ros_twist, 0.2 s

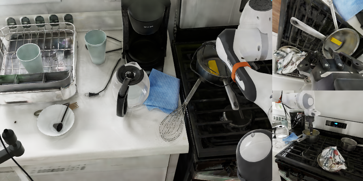R 634 -281 167, 11 -5 -99, 79 61 5, 44. Camera -202 42 1183, 58 4 -82, 7 -100 0

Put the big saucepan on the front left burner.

twist: {linear: {x: -0.001, y: -0.002, z: 0.000}, angular: {x: 0.00, y: 0.00, z: 0.00}}
gripper: {position: 0.044}
